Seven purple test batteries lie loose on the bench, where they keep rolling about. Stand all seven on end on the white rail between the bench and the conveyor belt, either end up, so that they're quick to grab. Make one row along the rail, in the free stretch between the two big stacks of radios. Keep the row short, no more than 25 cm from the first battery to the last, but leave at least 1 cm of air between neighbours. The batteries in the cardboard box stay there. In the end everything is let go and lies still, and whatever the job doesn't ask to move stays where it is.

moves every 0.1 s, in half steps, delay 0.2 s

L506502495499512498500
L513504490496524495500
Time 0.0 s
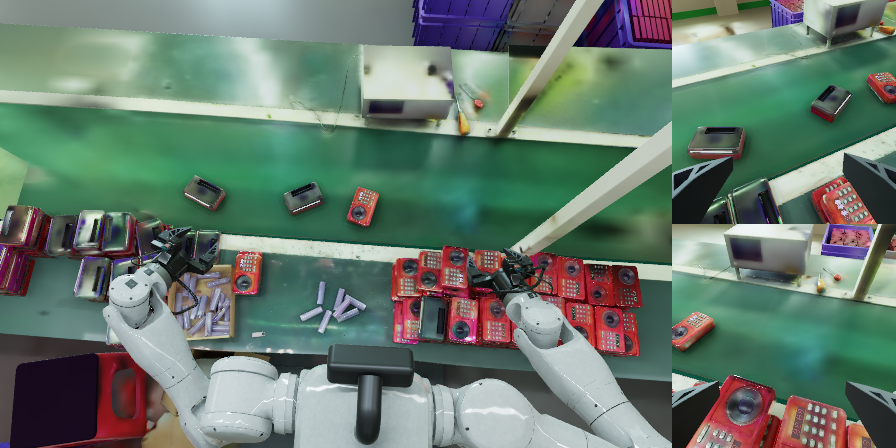C571 R593789330484558580598500520089e628714213 L413788342536558573589502455090e430777234

L523508483489544492500e412456506
L531508476487560491500e377426512
L530518470480566494500
L533520471477566493500
L542522476476560496500
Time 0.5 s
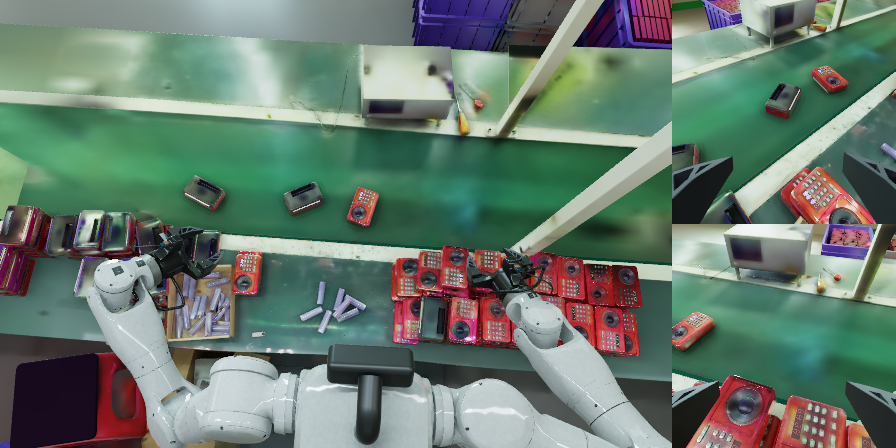C571 R593789330484558580598500520089e628714213 L420789338564558551566493426090e414767237

L543526479474556501500
L573530481476544509500e456420576
L591534486477530517500e488466559
L617532480488512521500
L625532478498494528500
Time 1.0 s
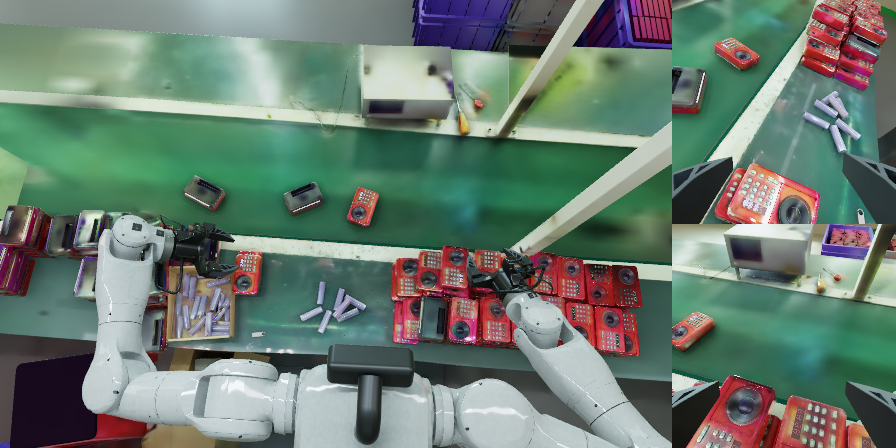C571 R593789330484558580598500520089e628714213 L436796332577563503526473407090e394744251

L626534453499490531500
L625534445502488532500e506516475
L612526447503490530500e515528489
L599520447502492528500
L578510463503494521500
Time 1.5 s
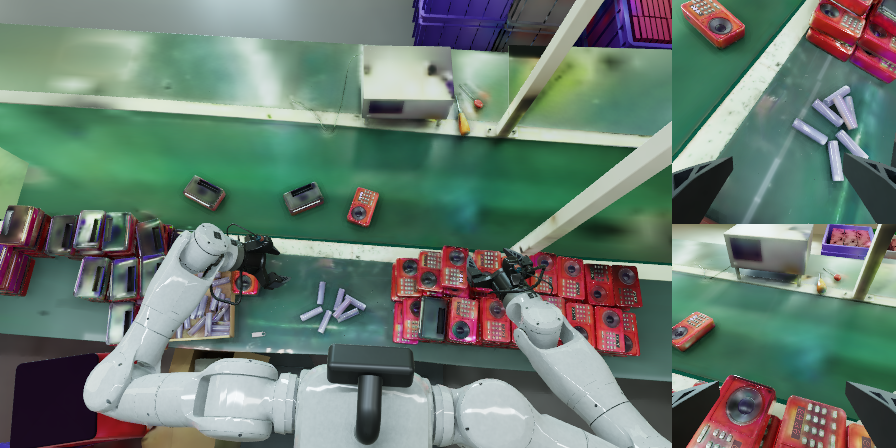C571 R593789330484558580598500520089e628714213 L466805325556582507541479411090e394744251

L562504473502498514500
L534510477501496521500e475402596
L534508479502494523500e497422601
L542504480503494525500e517448607
L550504479504494527500e537476611
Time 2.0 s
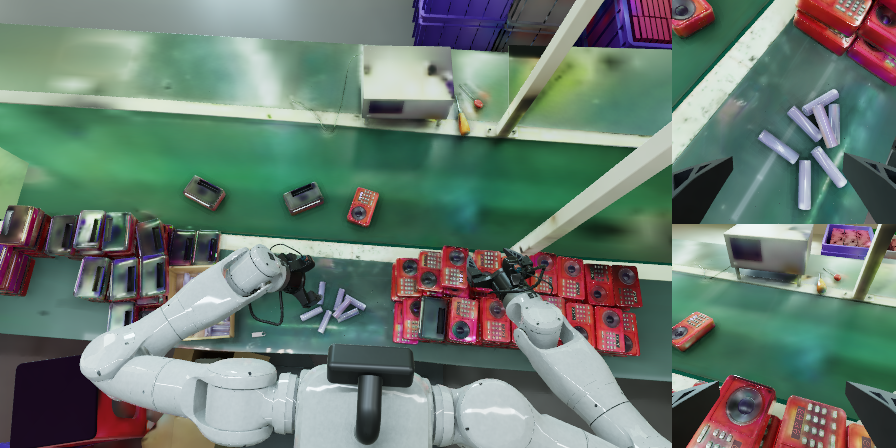C571 R593789330484558580598500520089e628714213 L484809315543590509548485414090e394738263

L560502474504496527500e559508609
L568504466502498528500e578530609
L563506466500500524500e579528597
L555506467500502520500e579514587
L533500485502504508500
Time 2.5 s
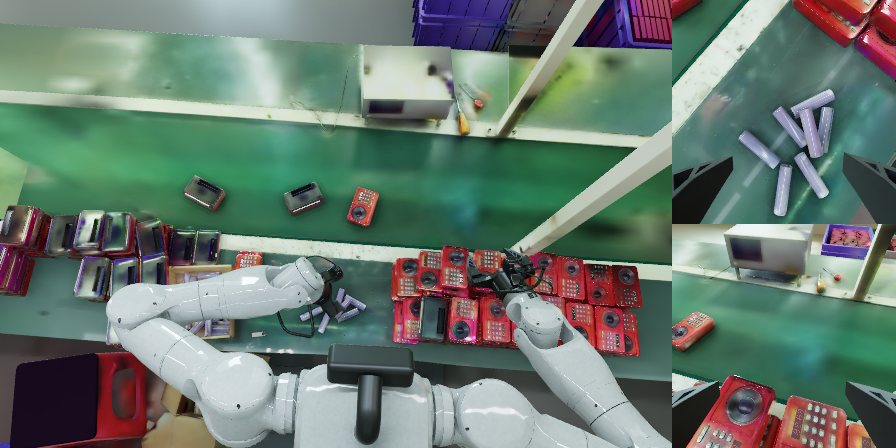C571 R593789330484558580598500520089e628714213 L495812309523597512557497418090e402736284

L511498499
hold
hold
hold
L504514505495496504460
L511526508491494509460
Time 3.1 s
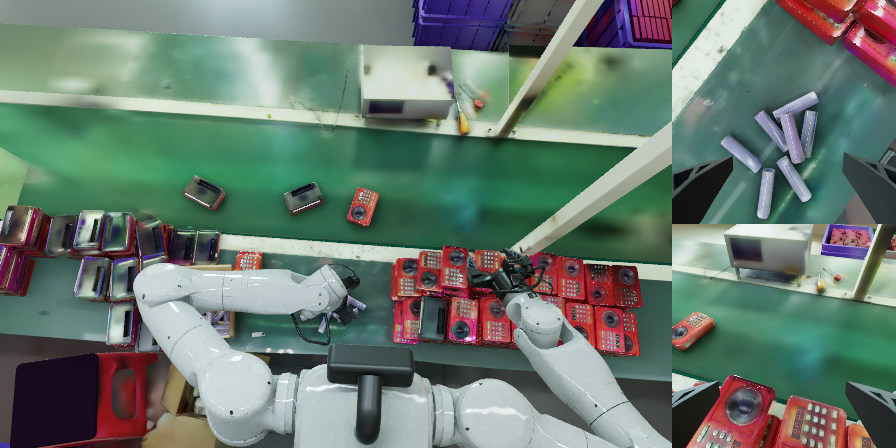C571 R593789330484558580598500520089e628714213 L501812305517598512556500417090e413738295

L519536511477484526460
L521542512465476543474e636464599
L532542520464476546486e661450596
L526542532467478547495
L525540524479486530500
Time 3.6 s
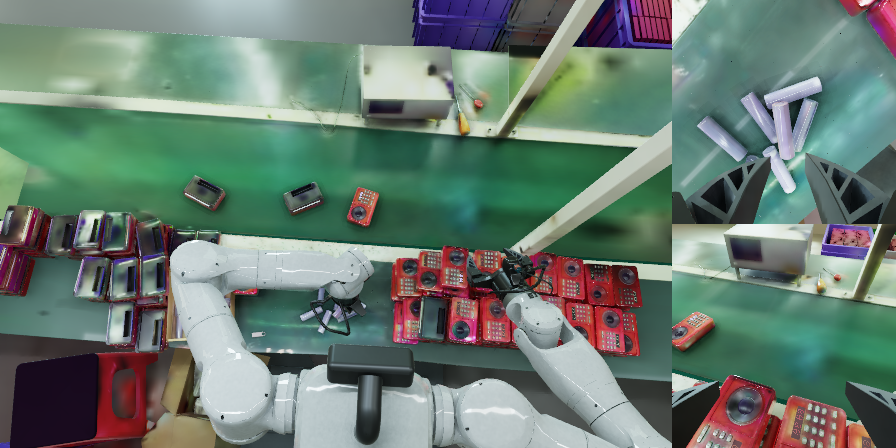C571 R593789330484558580598500520089e628714213 L503821305494599489568496427034e430736307

L521536517492494515500e580490515
L508522503496498506500e539486508
L501504506
hold
hold
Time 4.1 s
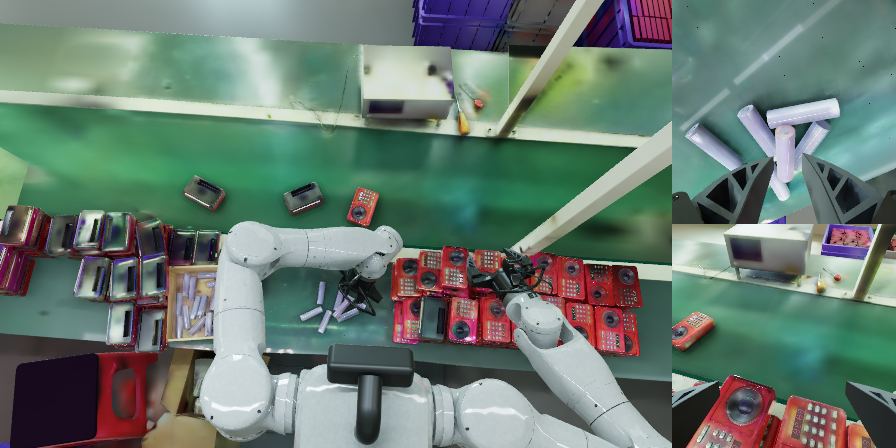C571 R593789330484558580598500520089e628714213 L507829309477594475575501433031e453732315

hold
L488502508498494501500
L475504516497488499500
L453504531500462500500
L439502540500438500500e432474497
L434504542500430500500e424478489
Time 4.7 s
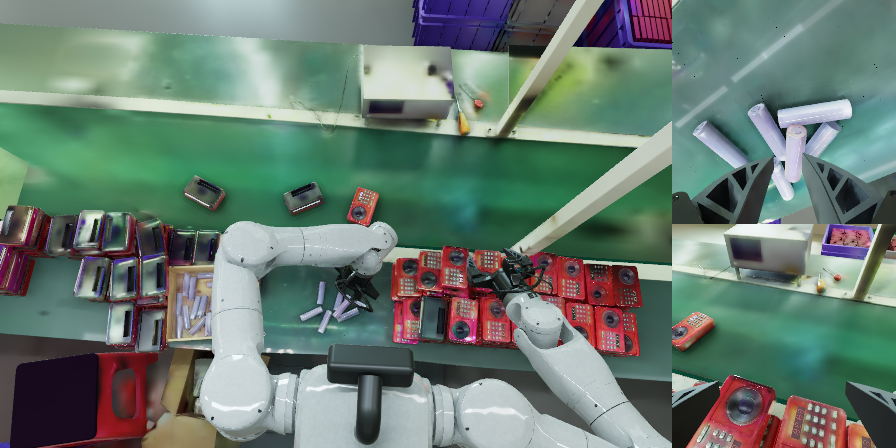C571 R593789330484558580598500520089e628714213 L504829311479594472580500440031e449731314

L429508551504430503500
L446512535500454500500
L457514522497478499500
L482508509499492498500
L495502503e489514492
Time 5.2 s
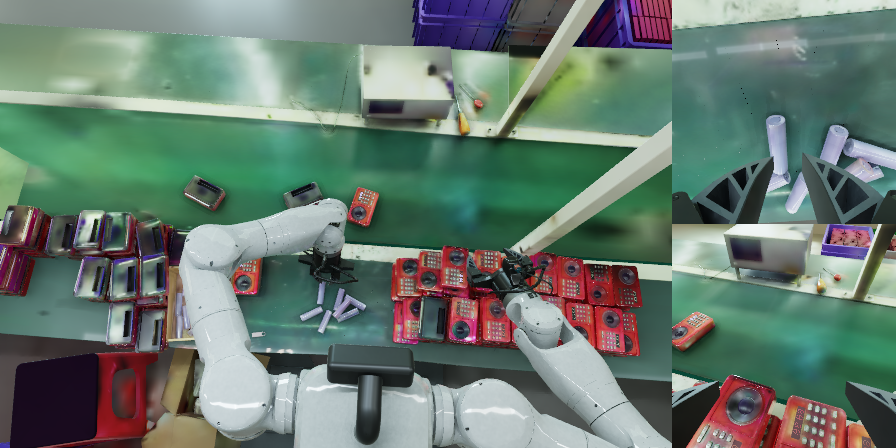C571 R593789330484558580598500520089e628714213 L489831321495594466599501486031e434729311

Le495514494
L502502495
hold
hold
hold
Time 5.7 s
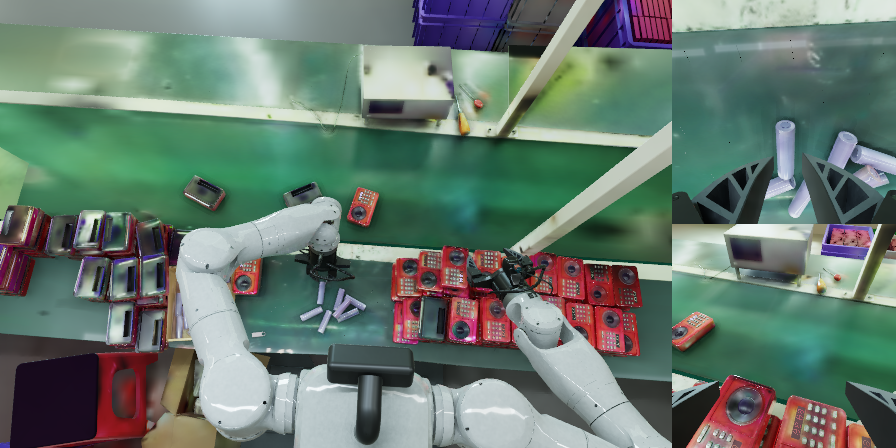C571 R593789330484558580598500520089e628714213 L488832322496594466599500488031e431730310

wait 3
L496496486504508500500
L491492471508518498500
L488486452519542493500
L483482441530562488500
L488486442522550490500
L488494452511528495500e465506477
